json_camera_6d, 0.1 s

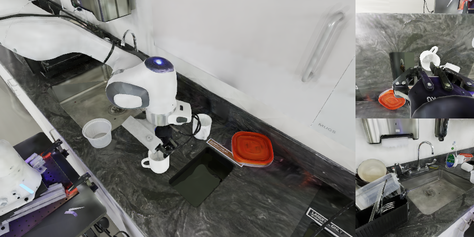R -54 112 787, -2 71 70, -71 -51 49, 32. Camera 924, 1 -70 -71
{"arm": {"position": [-0.054, 0.112, 0.787], "rotation": [-0.708, 0.484, -0.515, -0.706, -0.510, 0.491], "gripper": 0.032}}

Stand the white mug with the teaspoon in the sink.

{"arm": {"position": [-0.046, 0.111, 0.785], "rotation": [-0.704, 0.502, -0.502, -0.710, -0.505, 0.491], "gripper": 0.032}}
